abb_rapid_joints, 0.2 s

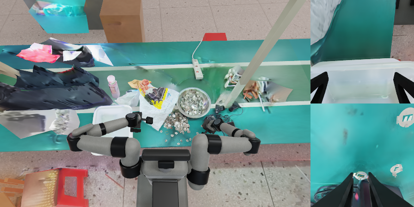R joints -39 71 -72 -97 -53 -11 -40, 337 -351 23, 13 -11 -99, 64 77 0, 20. L joints -55 72 -75 -142 -7 58 -58, 305 170 193, 1 -1 -100, -100 4 -1, 89. Camera -159 29 1352, 48 2 -88, 0 -100 -2
T_ROB_R: MoveAbsJ [-38.9,70.7,-72.1,-97.0,-52.9,-10.9,-40.3], vmax, fine, tool0;
T_ROB_R: g_MoveTo 20.5;
T_ROB_L: MoveAbsJ [-54.6,72.4,-75.2,-141.8,-7.2,57.7,-57.6], vmax, fine, tool0;
T_ROB_L: g_MoveTo 88.9;

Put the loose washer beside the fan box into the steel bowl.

T_ROB_R: MoveAbsJ [-44.3,75.0,-73.0,-103.6,-48.7,-11.8,-44.5], vmax, fine, tool0;
T_ROB_R: g_MoveTo 0.0;
